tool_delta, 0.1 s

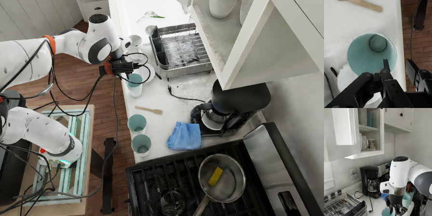R -174 856 600, 12 99 -3, -99 12 -9, 32. Camera 1017, 1 89 45, 100 -1 0

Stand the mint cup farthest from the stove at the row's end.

R503507501503496502499
